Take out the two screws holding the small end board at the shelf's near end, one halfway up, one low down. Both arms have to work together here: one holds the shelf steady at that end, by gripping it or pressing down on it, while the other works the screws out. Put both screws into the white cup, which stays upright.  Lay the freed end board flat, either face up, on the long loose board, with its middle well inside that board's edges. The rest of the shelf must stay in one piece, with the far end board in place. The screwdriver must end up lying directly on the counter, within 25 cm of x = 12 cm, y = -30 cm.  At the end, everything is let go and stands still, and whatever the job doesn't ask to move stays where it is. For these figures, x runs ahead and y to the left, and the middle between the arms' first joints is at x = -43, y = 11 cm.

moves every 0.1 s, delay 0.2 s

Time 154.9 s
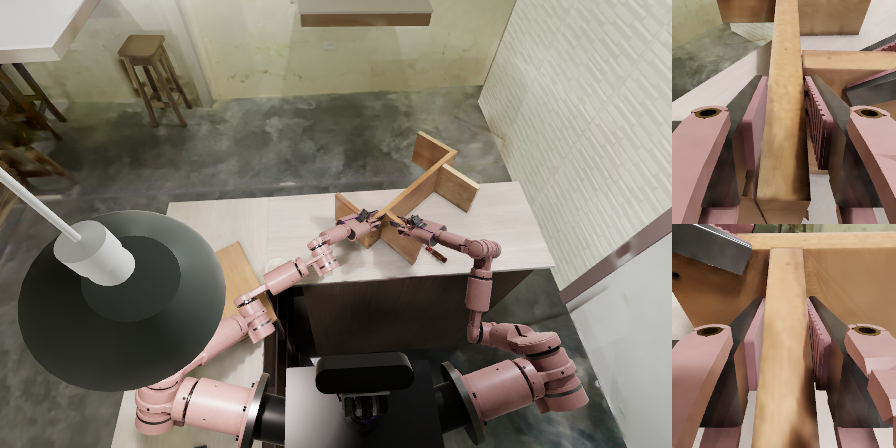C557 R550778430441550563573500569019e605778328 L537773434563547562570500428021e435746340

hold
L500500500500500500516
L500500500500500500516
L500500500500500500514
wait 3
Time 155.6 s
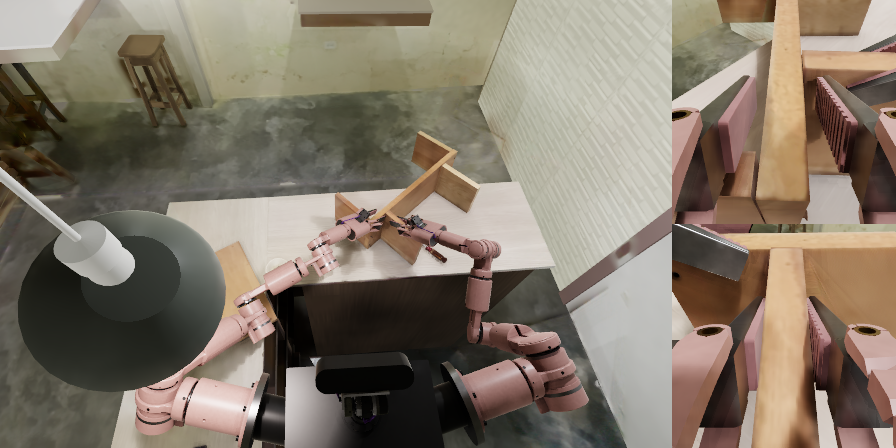C557 R550778430441550563573500569019e605778328 L537773434563547562570500428035e435746340

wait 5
L499498500503502502500e498501500
L498495498509506506500e493504501
L496493495515510509500e486508502
L495492490520513513500e480512502
L495494484523515515500e477513502
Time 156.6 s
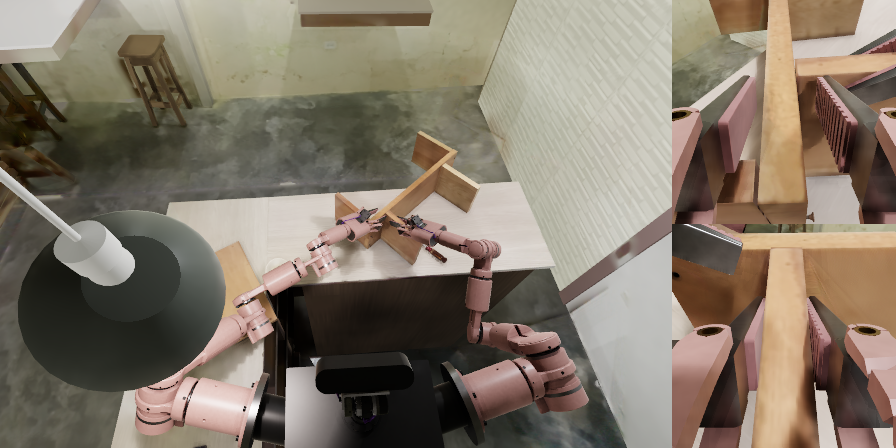C557 R550778430441550563573500569019e605778328 L537771432565545562564511424035e433748340

L496496480524516515500e476514501
L497499478521515514500e478512500
L498501479516512511500e483509500
L498502486510508507500e489506499
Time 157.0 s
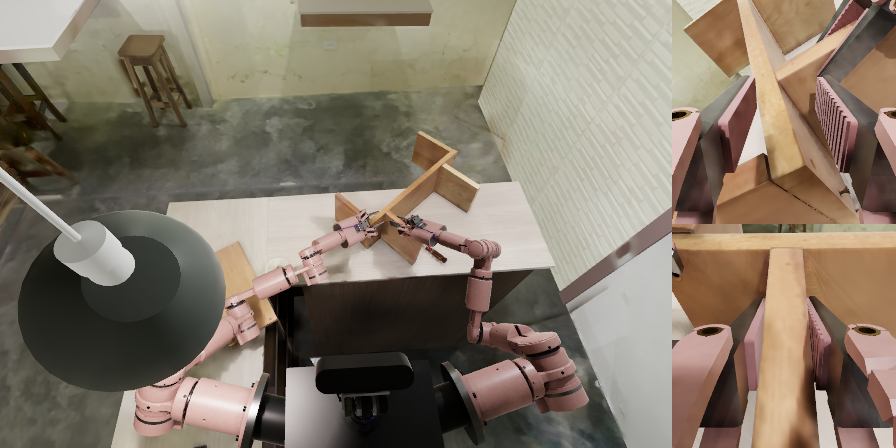C557 R550778430441550563573500569019e605778328 L536768425570539560539550423035e425753341

L499502495504503502500e495503499
hold
hold
hold
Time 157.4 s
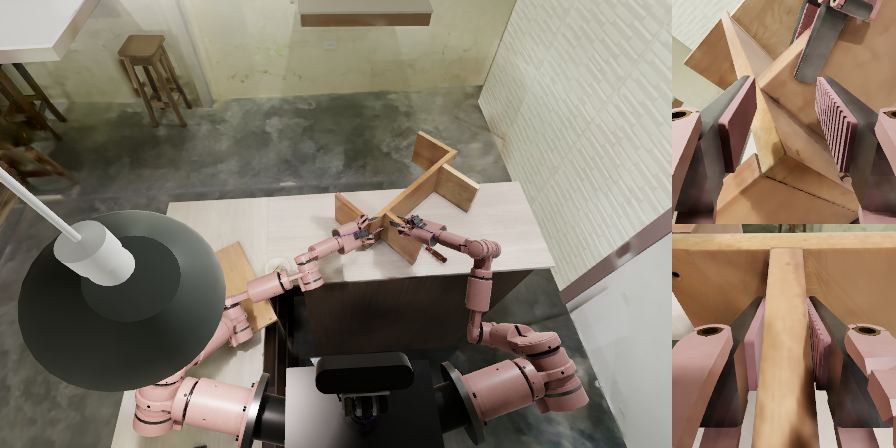C557 R550778430441550563573500569019e605778328 L536768421572537559528562427035e420755341

hold
L501505497502501505500e501497502
L502518490509506516500e503494504
L501530483517511527500e504491505
L496537481521514534500e505489506
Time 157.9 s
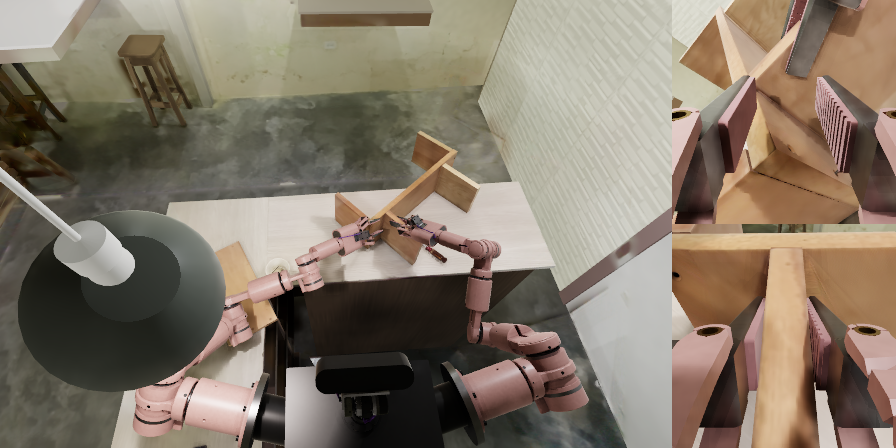C557 R550778430441550563573500569019e605778328 L536771419571540558521566428035e421754341

L492535484522514535500e506488506
L489528489519512530500e506489505
L492517494512508519500e503493503
L497506498504503507500e502497501
